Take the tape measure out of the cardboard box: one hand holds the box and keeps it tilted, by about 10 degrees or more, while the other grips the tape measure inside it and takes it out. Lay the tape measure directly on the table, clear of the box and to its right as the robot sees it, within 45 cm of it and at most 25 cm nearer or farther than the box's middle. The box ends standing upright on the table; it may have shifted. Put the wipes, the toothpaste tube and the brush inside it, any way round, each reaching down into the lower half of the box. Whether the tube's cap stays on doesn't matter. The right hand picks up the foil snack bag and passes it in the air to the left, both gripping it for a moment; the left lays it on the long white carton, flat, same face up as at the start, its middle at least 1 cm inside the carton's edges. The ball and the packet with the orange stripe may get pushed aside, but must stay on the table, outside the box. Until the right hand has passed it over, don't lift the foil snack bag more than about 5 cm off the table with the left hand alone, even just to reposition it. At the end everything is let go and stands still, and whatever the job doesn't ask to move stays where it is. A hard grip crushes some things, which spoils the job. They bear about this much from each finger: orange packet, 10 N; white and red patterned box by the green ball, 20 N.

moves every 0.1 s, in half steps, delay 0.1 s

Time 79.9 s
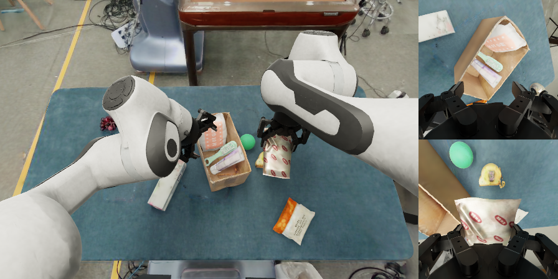C566 R550665312493591458599500483075e569558229 L497654313540591513557464573085e439548203

L508490468523530504500
L508490468523528502500
L505494481513516502500
L503496485512514500500
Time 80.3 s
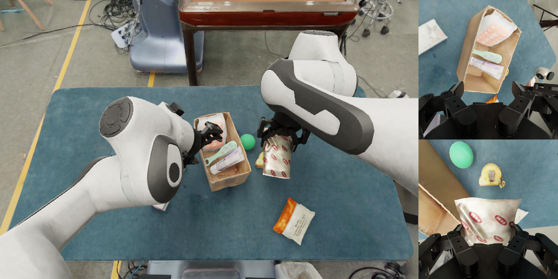C566 R550665312493591458599500483075e569558229 L499652306541589519572455553085e438547195

L506496487514518501500
L507494482514516501500
L501496486509510503500
L503494491506510501500
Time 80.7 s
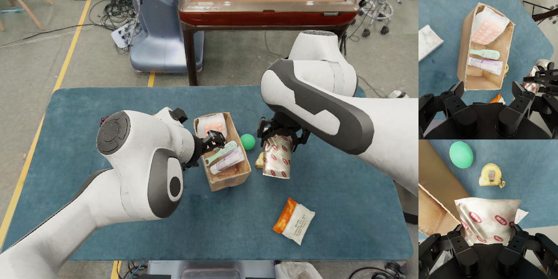C566 R550665312493591458599500483075e569558229 L500651303542588522578452541085e437547191

L503496491508512501500
L505496485510512500500
L503494485510512500500
L504496489508508501500
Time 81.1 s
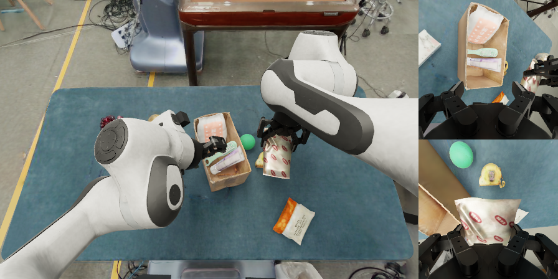C566 R550665312493591458599500483075e569558229 L500650301543587524582451530085e436547189

hold
hold
hold
hold
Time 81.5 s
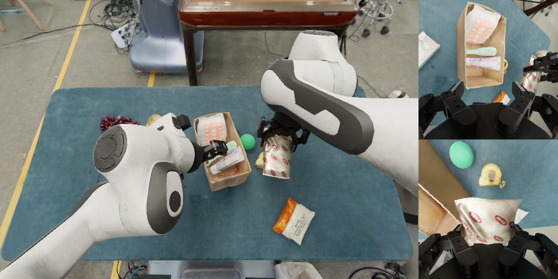C566 R550665312493591458599500483075e568558229 L500650300543586525583451527085e435547187

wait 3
R479500498500518500500 L502500502507516503500
R460500495500534500500 L504502501514530508500
R452500492502538500500 L507504503516534509500
R453500488502538500500 L506504501516532511500
R454502490502538500500 L506504501516532509500
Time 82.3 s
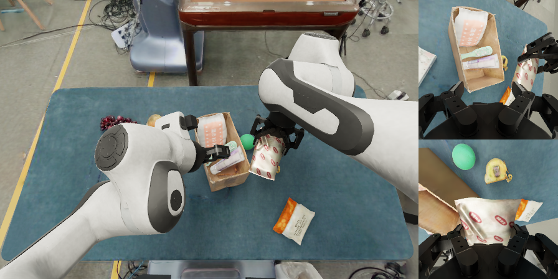C566 R543665311484590461592500460075e567557228 L502650300544586525589454504085e435547188

R456502492500538500500 L504504501516532509500
R454502492502538500500 L505504503516534509500
R454500492502538500500 L507504503518534509500
R455502490502538500500 L506502501516532509500
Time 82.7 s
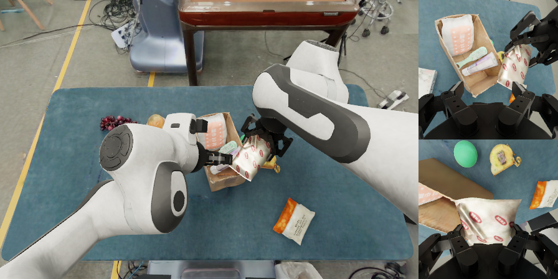C566 R533665309473590467577500436075e564555223 L503651300544586525589461476085e434547190

R460502491500534500500 L502504502514528510500
R475502496502522500500 L502504500509518506500
R481500495502518500500 L502502502509518504500
R479500498502520500500 L504502501511520506500
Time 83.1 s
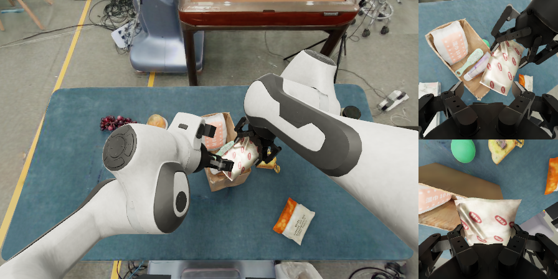C566 R525665308466590473561499421075e561552219 L504651300544586525585469456085e434547190

R481502495502516500500 L502502502509518504500
R485502497502510498500 L502502502507512503500
R491502497500510500500 L502504502509520506500
R492500499500512500500 L506504501514530510500
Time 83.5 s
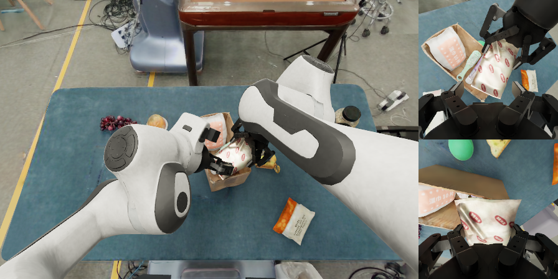C566 R522665308464590477552499415075e559552217 L504651300544586525579476443085e434547191

R494500499502506500500 L506504501516532509500
R498500498 L505504503518532509500
L504504501518532509500
R504502499 L506504501516534509500
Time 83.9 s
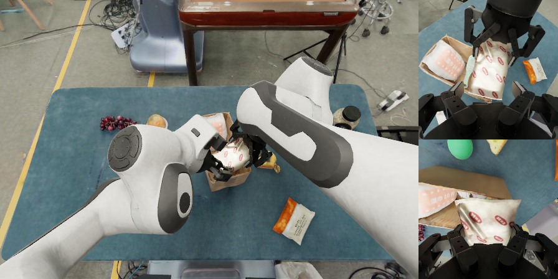C566 R520665307463591479549500413075e558551216 L506652300544586525564489424085e434547192

L504504501512526508500
L502502502509518506500
L500502500505510503500
hold
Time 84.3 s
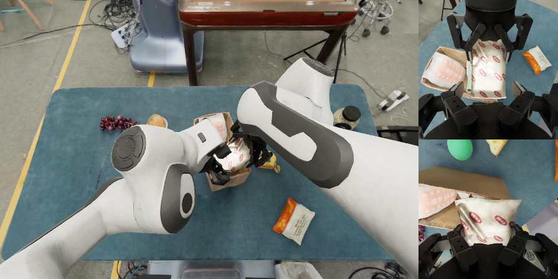C566 R521665307463591479549500413075e558551216 L507652300544586524550499413085e434547193

hold
hold
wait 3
L509514504
L519530507502500498500
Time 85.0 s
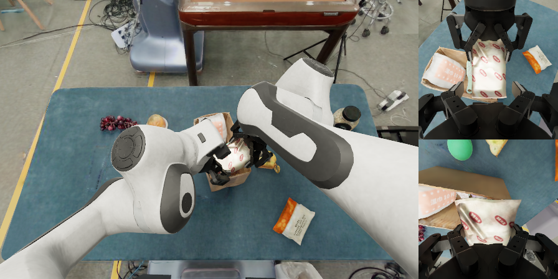C566 R521665307463591479549500413075e558551215 L507653300544586524549499413085e434547194

L522538510
L516532507
L505512507
L503508506
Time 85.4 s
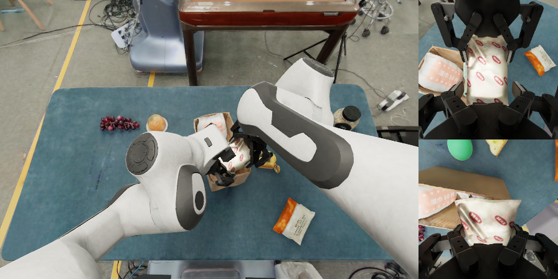C566 R521665307463591479549500413075e558551215 L510659301545586525549499413085e438547200

L505514503
L505518503
L505510505
L505504505
